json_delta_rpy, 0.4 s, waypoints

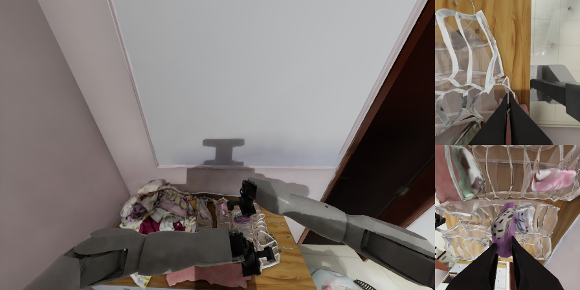R 573 -76 144, -2 3 -100, 100 9 -2, 21. L 387 -92 67, 0 -44 -90, -100 1 -1, 3. Base. Camera 147 65 800, 89 1 -45, 1 -100 -1

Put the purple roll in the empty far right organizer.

{"right": {"position": {"x": 11.9, "y": -7.6, "z": 27.9}, "rotation": {"roll": 0.2, "pitch": -1.4, "yaw": 8.2}, "grip": 0.17}, "left": {"position": {"x": -0.9, "y": 1.6, "z": 2.8}, "rotation": {"roll": 0.5, "pitch": 0.3, "yaw": 0.1}, "grip": 0.00}}
